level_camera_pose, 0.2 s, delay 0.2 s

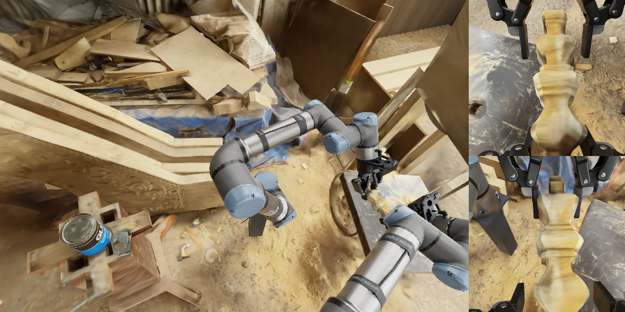R 566 841 323, -26 82 51, 90 0 44, 70. L 523 841 412, 25 82 -52, -90 0 -44, 46. Camera 1698, 0 82 58, 100 0 0
R641710331474582551590500544070 L631710353525582448410500456046

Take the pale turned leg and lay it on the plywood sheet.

R644702326474582551590500544088 L631710353525582448410500456007
